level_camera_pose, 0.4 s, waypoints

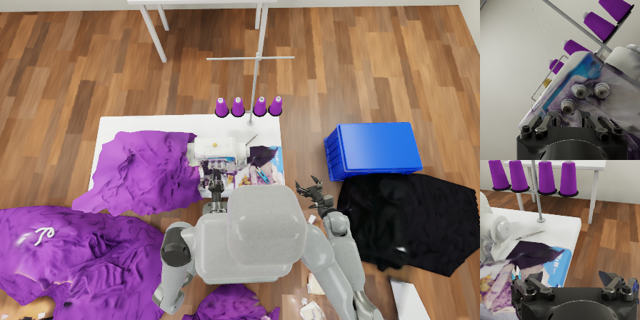R 339 1190 288, -24 60 77, 96 0 30, 89. L -116 1226 340, -4 1 100, 60 80 2, 33. Camera 1403, 1 95 31, 100 -1 0
R585798322476560577596500530089 L471806335496501600560580502033

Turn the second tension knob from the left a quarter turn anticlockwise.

L471806337497501600571571502034
